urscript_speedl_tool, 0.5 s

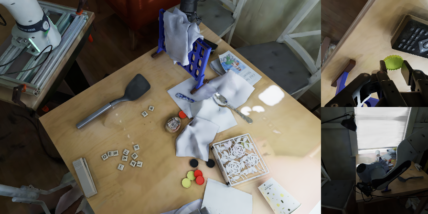R 113 765 757, -7 91 -41, 97 -3 -24, 30. Camera 820, 0 89 45, 100 0 0

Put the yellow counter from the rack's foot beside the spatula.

speedl(in_tool([-0.001, -0.001, -0.001, 0.01, 0.00, -0.01]), a=5)
rq_move(254)
